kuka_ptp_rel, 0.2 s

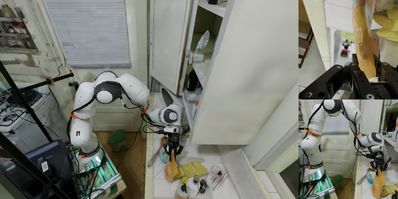R joints -20 21 -10 -117 -48 116 117, 383 -406 157, -50 -54 -67, 83 -52 -20, 27. Camera -10 -688 1025, 46 62 -63, 80 -60 0

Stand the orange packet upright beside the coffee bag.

PTP_REL {A1 0.34, A2 0.10, A3 -0.40, A4 0.07, A5 0.25, A6 0.12, A7 -0.22}
GRIP(0.0)
